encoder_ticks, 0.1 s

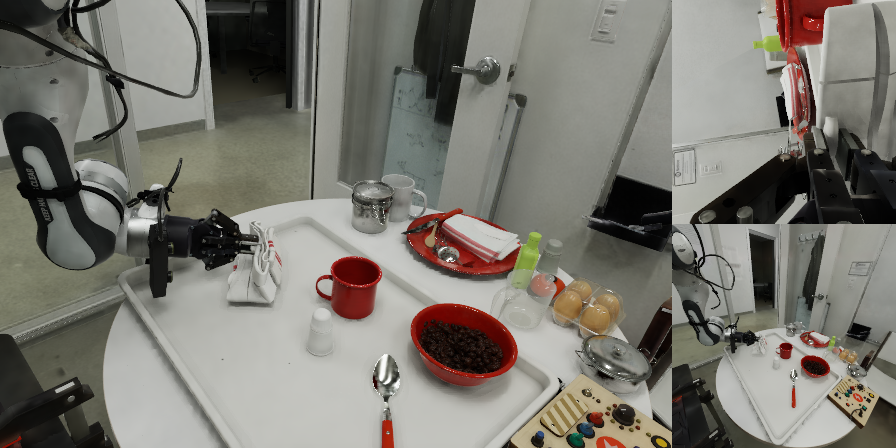R joints 43 67 3 -93 -95 99 75, 586 257 86, 78 -60 -16, -6 17 -98, 9. Camera 140 -341 559, 65 58 -50, 69 -72 6
2541,2806,2084,985,968,3172,2906,9

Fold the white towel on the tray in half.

2542,2807,2083,986,968,3172,2907,0
